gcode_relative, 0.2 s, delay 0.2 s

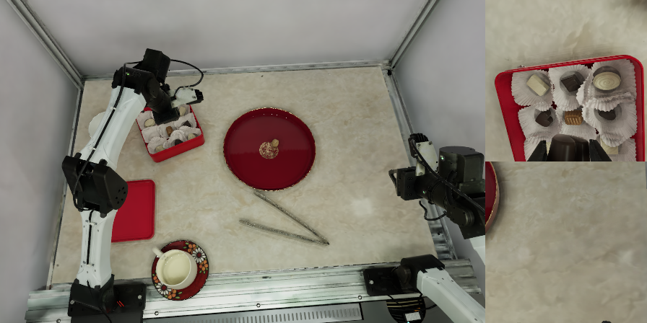R 245 -377 207, 62 6 -78, 9 -100 -1, 43. L 507 215 129, 25 -16 -96, -95 -25 -20, 30. Camera -10 37 927, 40 -2 -92, -6 -100 0

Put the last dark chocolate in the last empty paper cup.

T1 G91 G1 X0.0 Y0.0 Z0.0 A0.0 B0.0 C0.0 S43.6
T2 G91 G1 X-3.6 Y20.6 Z-13.2 A1.1 B2.4 C1.7 S26.2
